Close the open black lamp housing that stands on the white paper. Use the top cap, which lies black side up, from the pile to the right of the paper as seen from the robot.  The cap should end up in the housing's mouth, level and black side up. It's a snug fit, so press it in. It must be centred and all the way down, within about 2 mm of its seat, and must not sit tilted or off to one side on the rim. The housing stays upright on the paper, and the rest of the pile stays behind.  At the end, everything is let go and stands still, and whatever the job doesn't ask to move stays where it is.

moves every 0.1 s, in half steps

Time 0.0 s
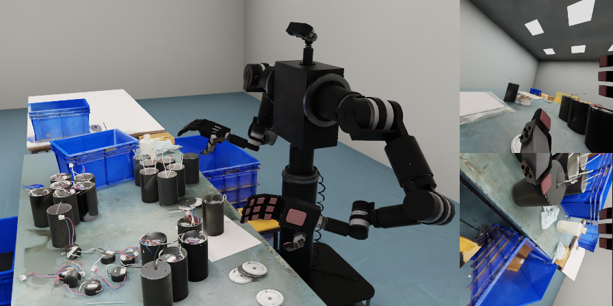C520 R461687790412536469466499594117e561682829 L544691565427563475559578523122e666655547

R498480496503496501495
R497460493503494503495
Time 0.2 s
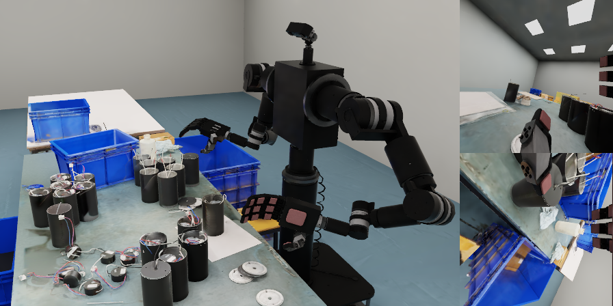C520 R461684789412536468465498594112e561682830 L544691565427563475559578523122e666655547

R489444479506488504494
R483434466509480507493
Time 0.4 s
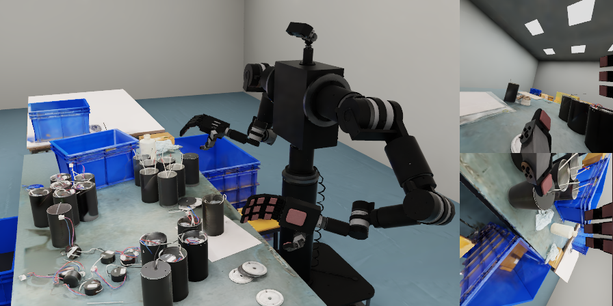C520 R460680787413536465461495592105e560682830 L544691565427563475559578523122e666655547

R477438458511476510493
R475444452515474509492e485500511
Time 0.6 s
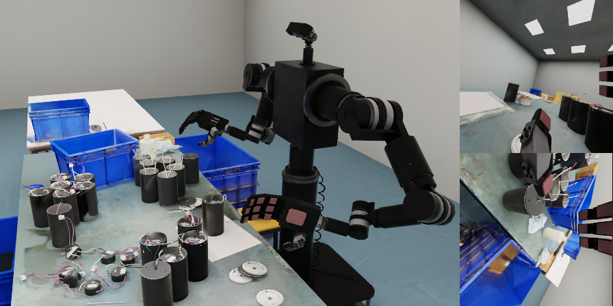C520 R457671781417534457450488586098e557682832 L544691565427563475559578523122e666655547

R486470473509486505500e499500503
R497496499
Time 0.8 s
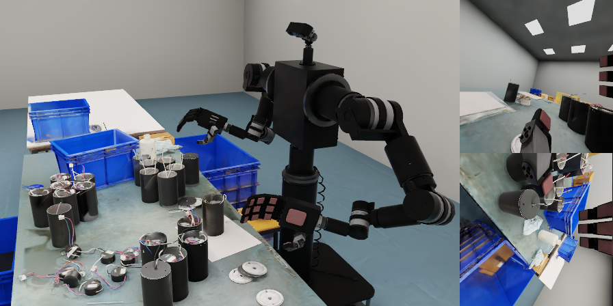C520 R456669779418534455448485584098e557682833 L544691565427563475559578523122e666655547

hold
hold
R498498496e499500498
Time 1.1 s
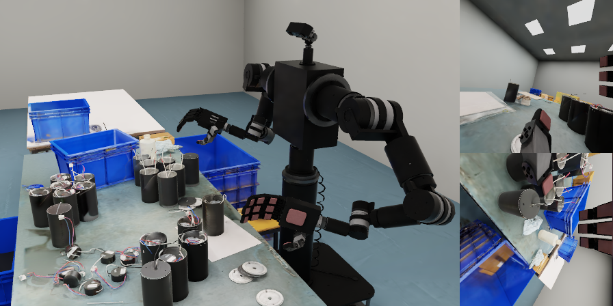C520 R456669779418534455448485584098e557682833 L544691565427563475559578523122e666655547

R494494485503494503500e494500501
R485488470508486508500e488500507
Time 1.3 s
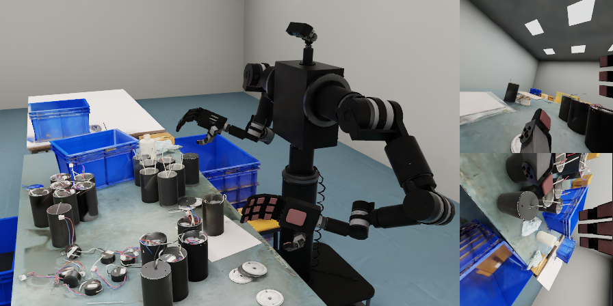C520 R455668776419533452445483582098e556682833 L544691565427563475559578523122e666655547

R479482457513482510500e482500510
R478480444517476510500e477500512
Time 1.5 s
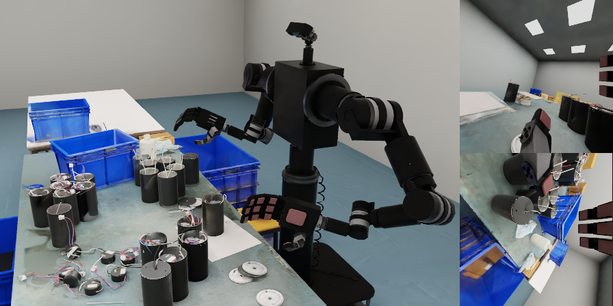C520 R452665771422533447439476576098e554682834 L544691565427563475559578523122e666655547

R477482432519472514500e472498516
R480486424522468515500e467498519
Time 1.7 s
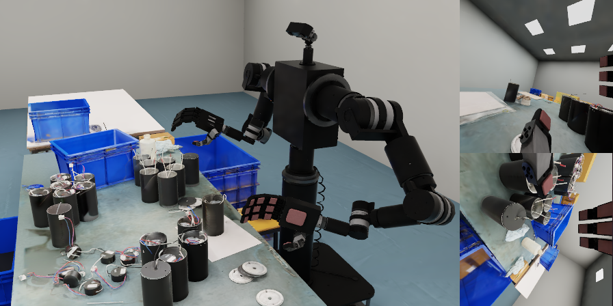C520 R450664765425533443434469569098e552682835 L544691565427563475559578523122e666655547

R485492415526464515500e464496522
R490502411530462513500e462494523
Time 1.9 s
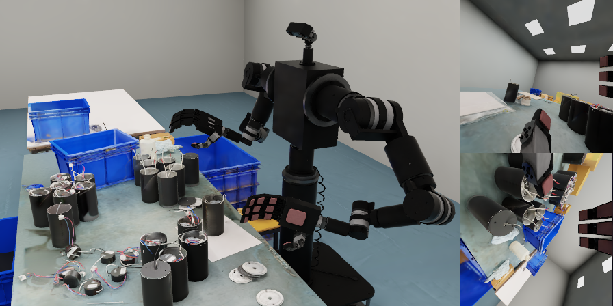C520 R449663752434536434425457551098e547681838 L544691565427563475559578523122e666655547

R497514408532460512500e461492521
R503526411534460514500e460492524
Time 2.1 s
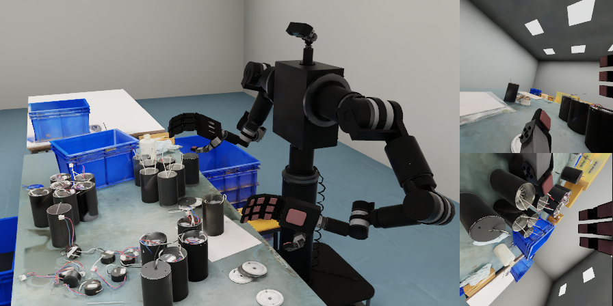C520 R449665741443542429421447532098e542681841 L544691565427563475559578523122e666655547

R508540418538460512500e458490525
R512554427538460507500e458488525
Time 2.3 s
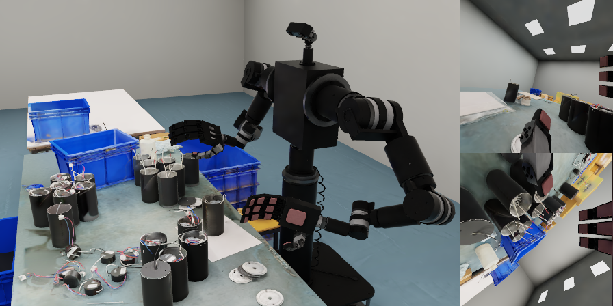C520 R450670732453551428420441510098e538679843 L544691565427563475559578523122e666655547

R515568439540460507500e459486526
R517578453539462505500e461484526
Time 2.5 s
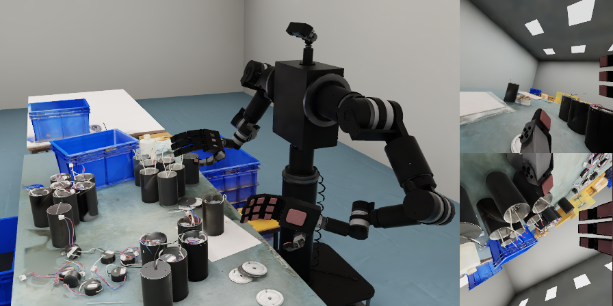C520 R452679725464561430421440488098e533678846 L544691565427563475559578523122e666655547

R518586471540466502500e463484525
R518590486540468502500e466484523
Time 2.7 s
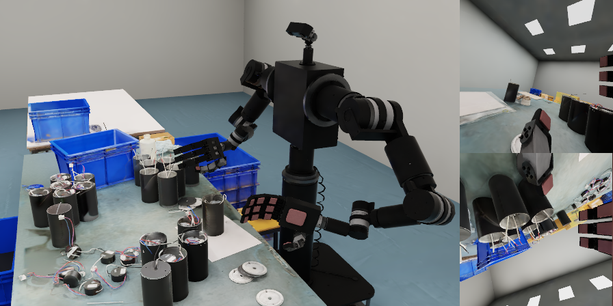C520 R455689722473572436424443468098e529676849 L544691565427563475559578523122e666655547

R515590500537472499500e468484522
R512588512538476501500e474484520
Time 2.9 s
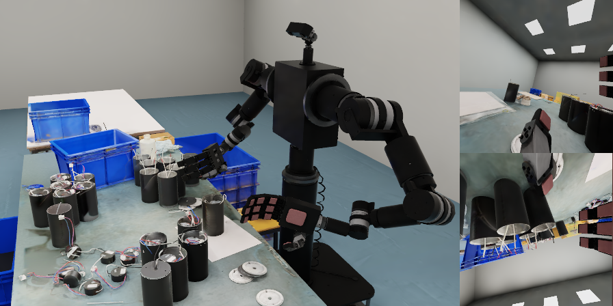C520 R457699722479581445429449452098e525674851 L544691565427563475559578523122e666655547

R510580522533478495500e480486515
R506572528531482495500e480486515
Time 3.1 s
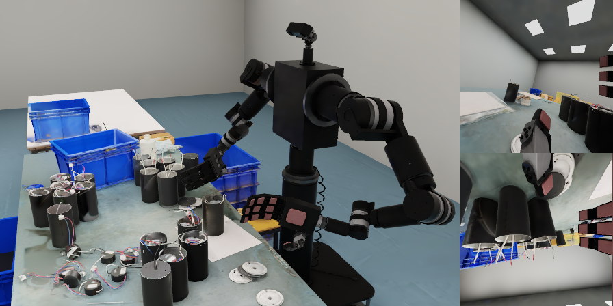C520 R458706724484586452431455443098e524673852 L544691565427563475559578523122e666655547

R505560531525486498500e481488512
R503548527522488499500e486490513
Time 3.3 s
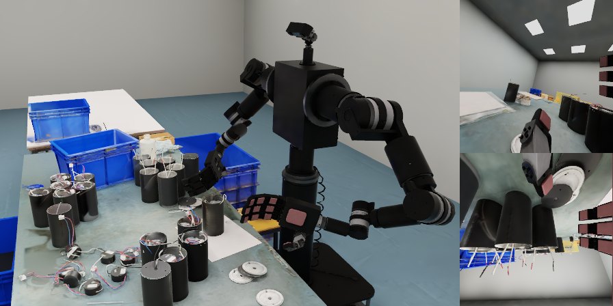C520 R459714728488592462435463433098e522672854 L544691565427563475559578523122e666655547

R502536521514492498500e490492507
R499518513506496499500e493496505
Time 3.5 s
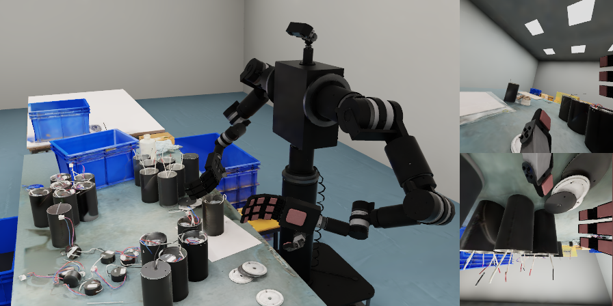C520 R459718730489593465437467430098e521671855 L544691565427563475559578523122e666655547

R501506506e499498503
hold
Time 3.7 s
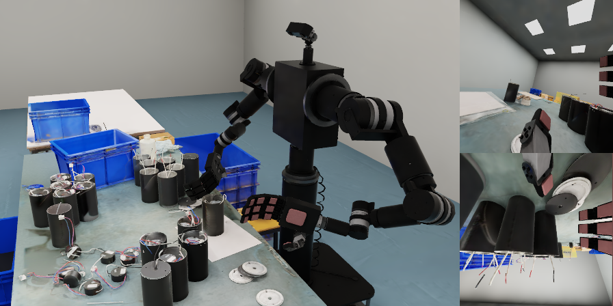C520 R459718730490593466437467430098e521671855 L544691565427563475559578523122e666655547

hold
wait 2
R489504496
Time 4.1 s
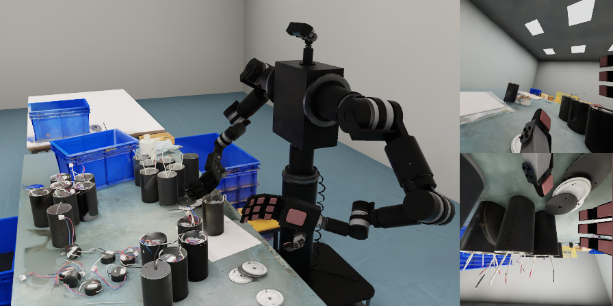C520 R459718730490593466437467430098e521671855 L544691565427563475559578523122e666655547

R479508492
R476508491
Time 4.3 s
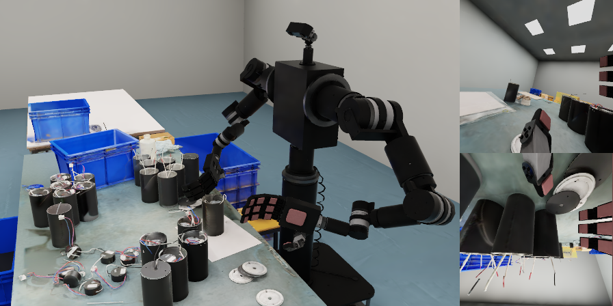C520 R456719729490593466437467430098e518671854 L544691565427563475559578523122e666655547

R478510490
R481510491
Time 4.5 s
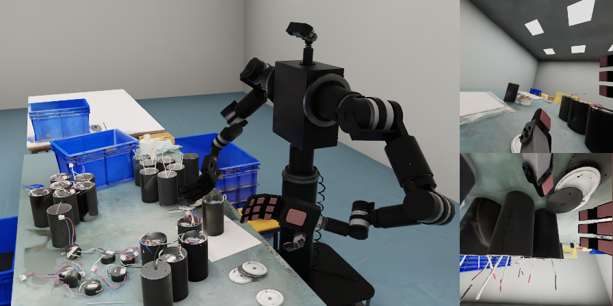C520 R454720728490593466437467430098e516670852 L544691565427563475559578523122e666655547

R481510491
R478512490e494506481
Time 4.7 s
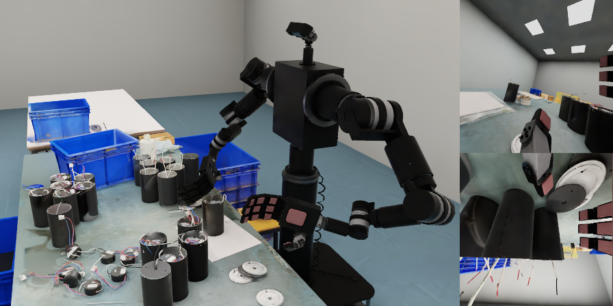C520 R452722727489593466437467430098e515671851 L544691565427563475559578523122e666655547

R481512491e498508481
R486514493
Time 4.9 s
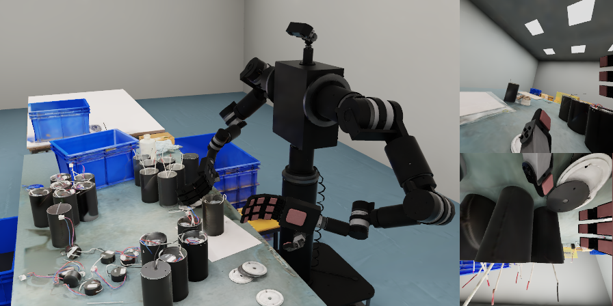C520 R450723726489593466437467430098e514671849 L544691565427563475559578523122e666655547

R486518493502502499500
R486518493
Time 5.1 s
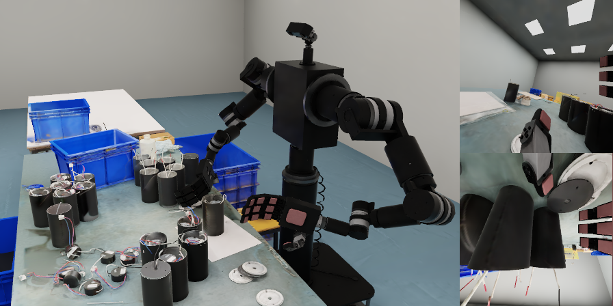C520 R449725726490594467436468430098e514672847 L544691565427563475559578523122e666655547

R493516494
R497516497
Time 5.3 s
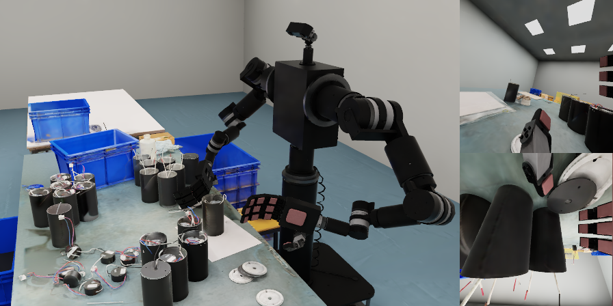C520 R447727725489594467436468430098e513672846 L544691565427563475559578523122e666655547

R498512496
R498508496
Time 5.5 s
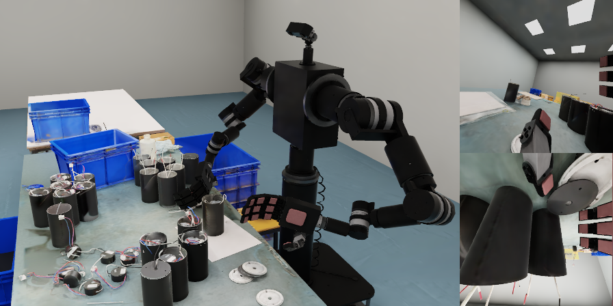C520 R447728725489594467436468430098e513672845 L544691565427563475559578523122e666655547

R498504496500500500494
R499502494500500500494
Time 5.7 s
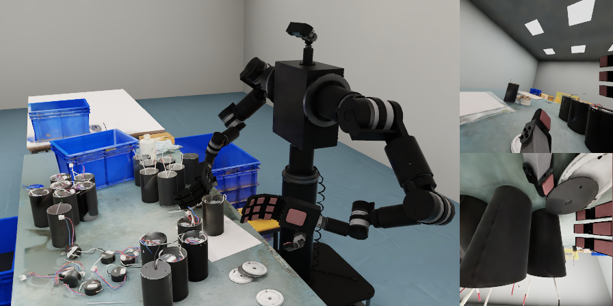C520 R447728724489594467436468430091e513673845 L544691565427563475559578523122e666655547

R499500494500500500494e508506492
R498500496500500500493e508506494
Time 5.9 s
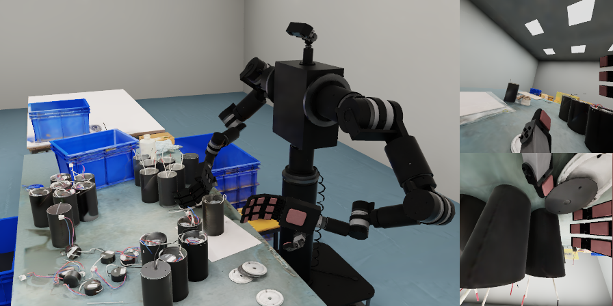C520 R447728724489594467436468430085e514673844 L544691565427563475559578523122e666655547

R500500500500500500494
R500500500500500500493
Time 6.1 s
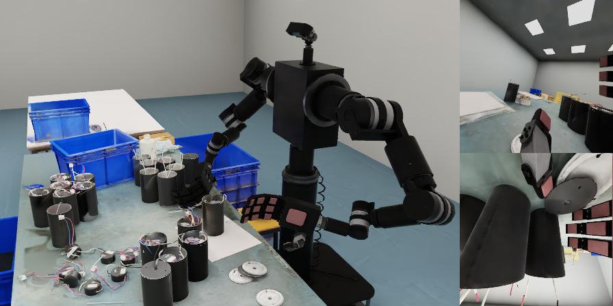C520 R447728723489594467436468430079e514673844 L544691565427563475559578523122e666655547

hold
hold
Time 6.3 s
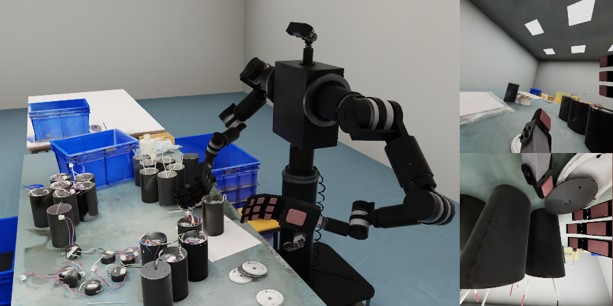C520 R447728724489594467436468430078e514673844 L544691565427563475559578523122e666655547

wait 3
R503488501
R504478500
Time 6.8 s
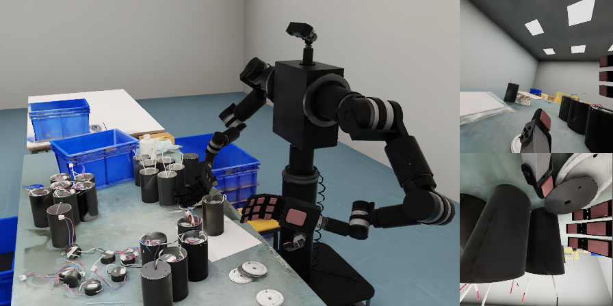C520 R447727723490594467436468430078e514673844 L544691565427563475559578523122e666655547

R509452496
R514426492
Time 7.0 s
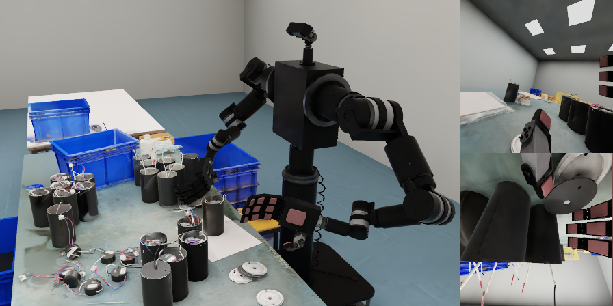C520 R448723723490594467436469430078e514673845 L544691565427563475559578523122e666655547

R515418485499496503500
R516420478
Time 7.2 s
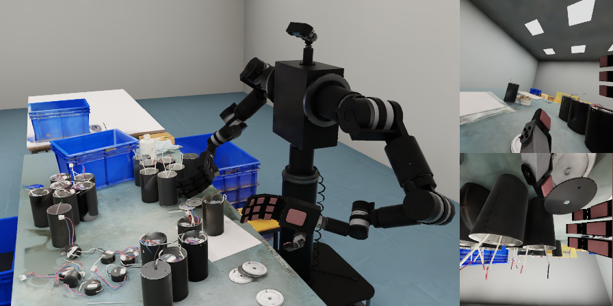C520 R451711721490594467437468429078e515673844 L544691565427563475559578523122e666655547

R517426469501496502500
R518428462
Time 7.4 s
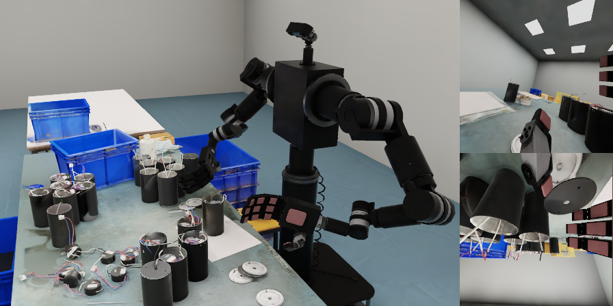C520 R453704717491594467438469428078e515674841 L544691565427563475559578523122e666655547

R517430458498496501500
R519432453498494501500
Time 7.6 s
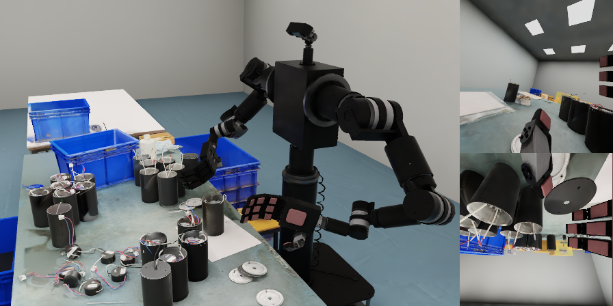C520 R455696713492594467439469427078e514676836 L544691565427563475559578523122e666655547

R518436446499494503500
R518438442499492503500
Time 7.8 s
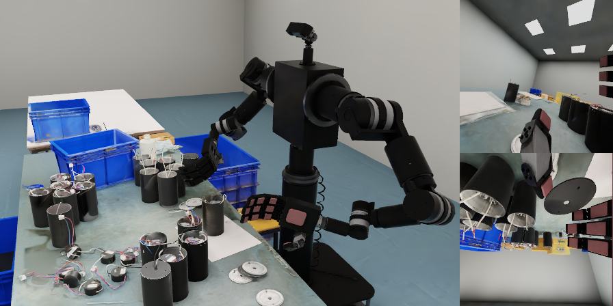C520 R457690707492594466441468426078e512676830 L544691565427563475559578523122e666655547

R517446445500492500500
R513452449500494500500
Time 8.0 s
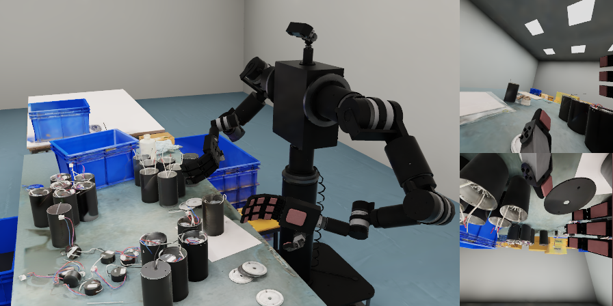C520 R459684701493594466443469424078e510676825 L544691565427563475559578523122e666655547

R507474471
R501492493
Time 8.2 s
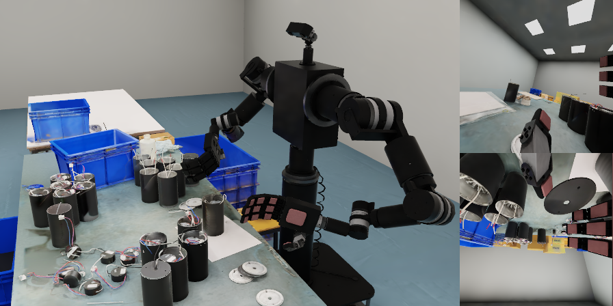C520 R459682699493594466444468424078e509676822 L544691565427563475559578523122e666655547

hold
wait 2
R509502461497496499500e494500472
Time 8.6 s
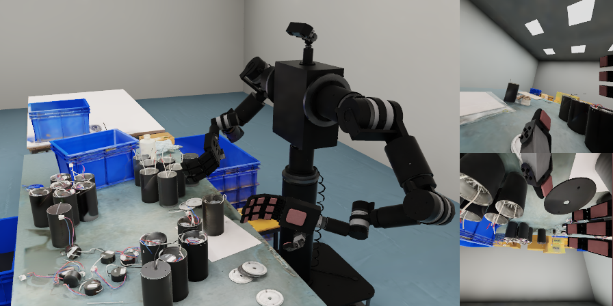C520 R460682697493594466444468423078e508676819 L544691565427563475559578523122e666655547

R537504375496484500500e485496406
R565500319496476502500e483488361
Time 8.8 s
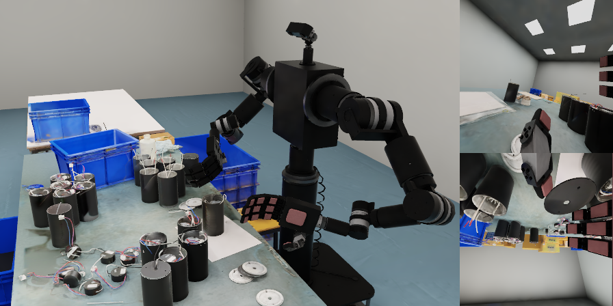C520 R465683681495593464450467420078e507675809 L544691565427563475559578523122e666655547

R563494355498482501500e488484387
R531496441500492500500e497492453
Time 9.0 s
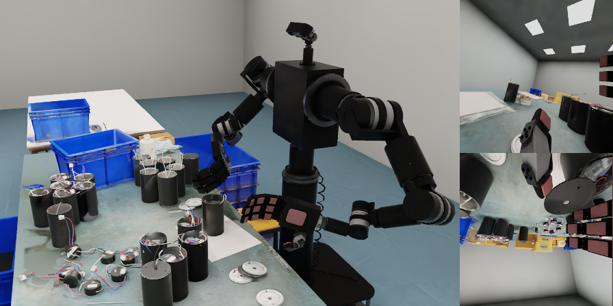C520 R470682669497593463455466418078e506674799 L544691565427563475559578523122e666655547

R504498489
hold
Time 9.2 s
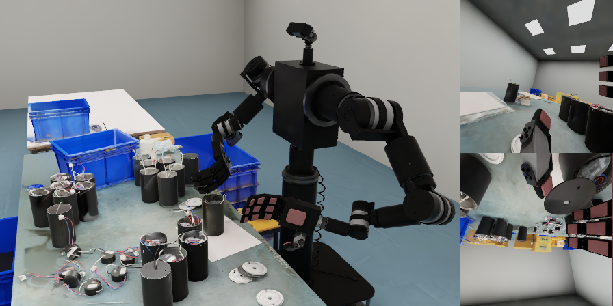C520 R470682668498593463455466417078e506674798 L544691565427563475559578523122e666655547

hold
hold
R509502492
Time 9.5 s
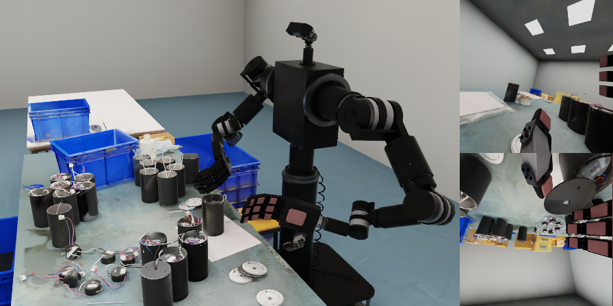C520 R471682668497593463455466417078e506674798 L544691565427563475559578523122e666655547

R517504484
R512504488
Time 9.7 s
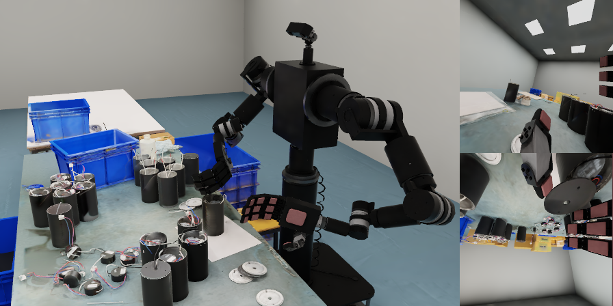C520 R472683666497593463455466417078e507674796 L544691565427563475559578523122e666655547

R510504489
R517506484
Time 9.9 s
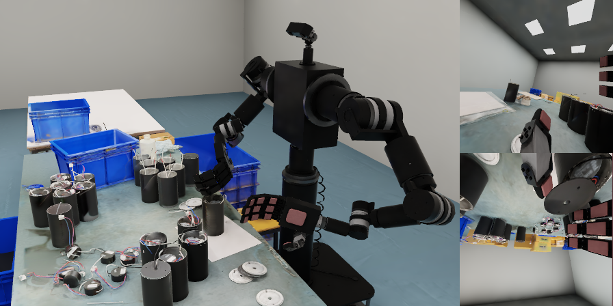C520 R474683665497593463455466417078e508674795 L544691565427563475559578523122e666655547

R518508481499500503500
R518510481
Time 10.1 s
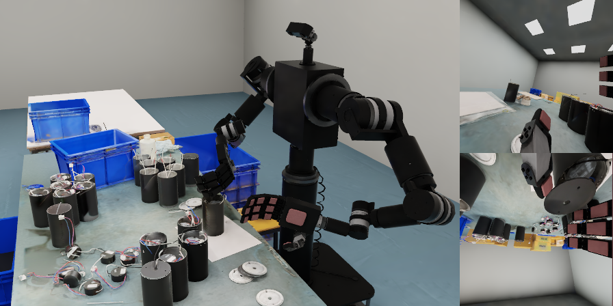C520 R475684663496593463455465417078e510675794 L544691565427563475559578523122e666655547

R519512483
R517510484
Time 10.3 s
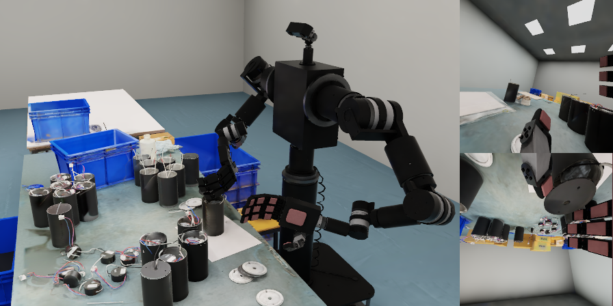C520 R477685661496593463455465417078e512675792 L544691565427563475559578523122e666655547

R515514485
R514518487501500502500
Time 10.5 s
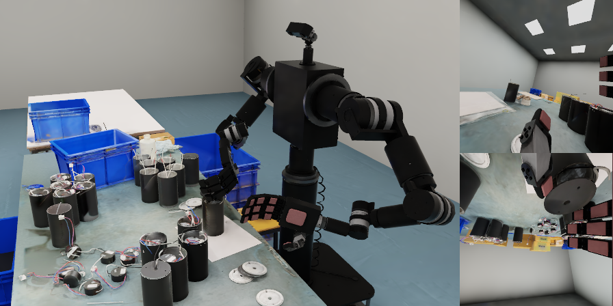C520 R479687659496593463456465417078e513676791 L544691565427563475559578523122e666655547

R513520490
R508512494
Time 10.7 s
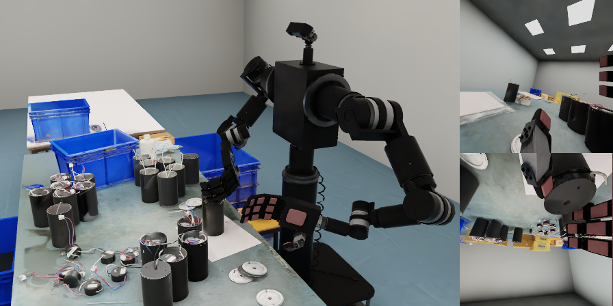C520 R480689658495593463456465417078e514676791 L544691565427563475559578523122e666655547

R501510497
R499514498
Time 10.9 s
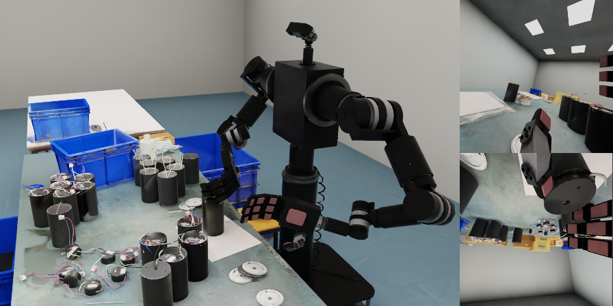C520 R480690658495593463456465417078e515676791 L544691565427563475559578523122e666655547

R500512500
R501510502
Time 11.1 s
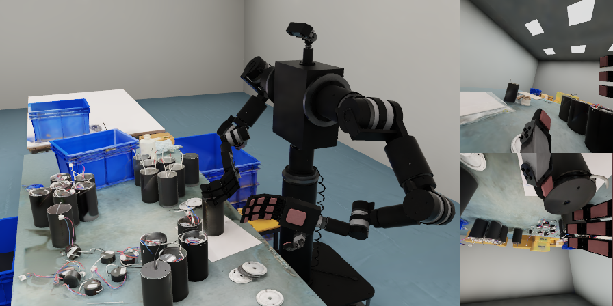C520 R480691658495593463456465417078e515676791 L544691565427563475559578523122e666655547

R501508502
R500506500
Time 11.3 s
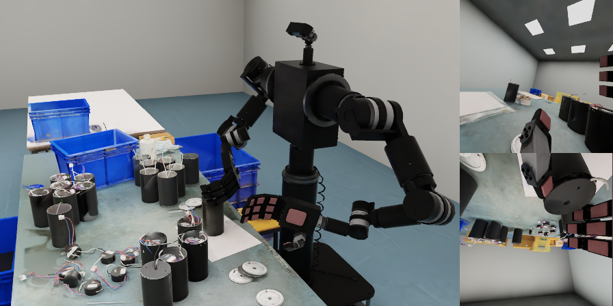C520 R480692658495593463456465417078e515676791 L544691565427563475559578523122e666655547

hold
hold
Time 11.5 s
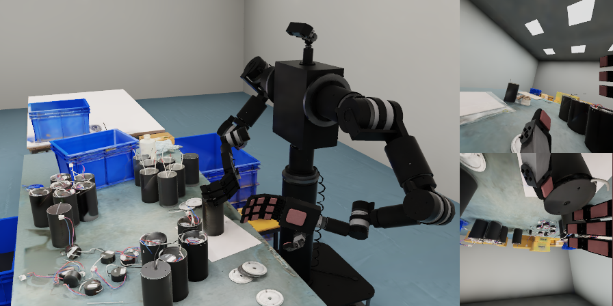C520 R480692658495593463456465417078e515676791 L544691565427563475559578523122e666655547

R500500500501500502511
R500500500501500502511
